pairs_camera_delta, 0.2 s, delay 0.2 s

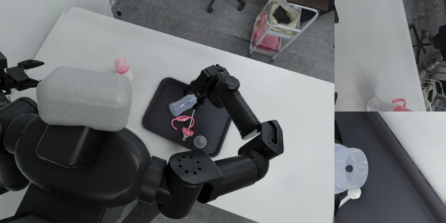R 113 -49 1014, -24 40 88, 51 83 -24, 64. L -511 -187 882, 56 -42 72, 73 66 -19, 92. Camera 986, 0 -28 -96

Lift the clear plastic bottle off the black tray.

R: position x=-3 y=-17 z=-64 rotation rx=+5.2 ry=-2.6 rz=-3.3 grip=-41
